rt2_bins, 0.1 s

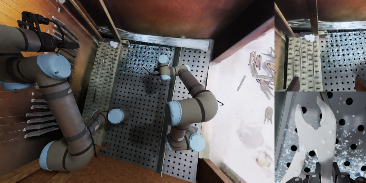R 540 61 108, 4 -2 -100, -39 92 -3, 21. L 370 546 718, 48 0 -88, 2 -100 1, 87. Camera 186 61 1165, 7 17 -98, 27 -95 -14

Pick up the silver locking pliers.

0 128 128 128 128 128 128 255 128 128 128 128 128 128 0
